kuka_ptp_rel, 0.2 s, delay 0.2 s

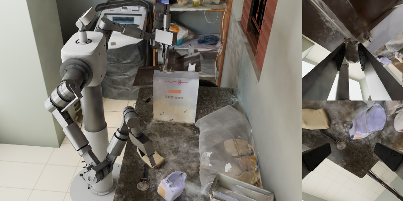R joints 134 -62 -91 -115 43 138 -18, 404 -423 259, 27 3 -96, 62 -77 15, 94. L joints -155 -68 124 -113 -86 129 -125, 439 343 477, -2 -19 -98, 72 -68 12, 26. Camera 537 -1562 1411, -8 82 -56, 99 10 0

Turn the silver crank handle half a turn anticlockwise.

L: PTP_REL {A1 -0.44, A2 1.44, A3 1.48, A4 -3.46, A5 -2.37, A6 -2.23, A7 -15.96}
L: GRIP(50.3)
